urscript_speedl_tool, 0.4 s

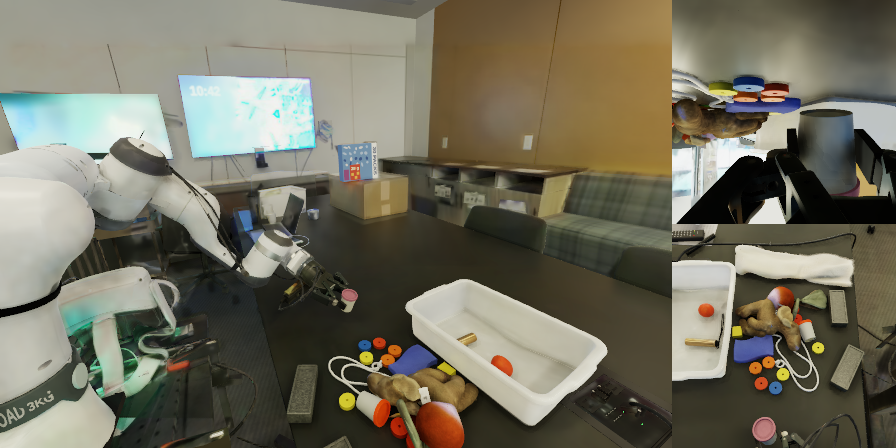R 8 478 720, 74 45 -50, 56 -2 83, 41. Camera 553, -2 30 95, 100 5 0

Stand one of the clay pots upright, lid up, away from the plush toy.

speedl(in_tool([0.048, 0.012, -0.010, 0.01, -0.03, 0.01]), a=5)
rq_move(253)
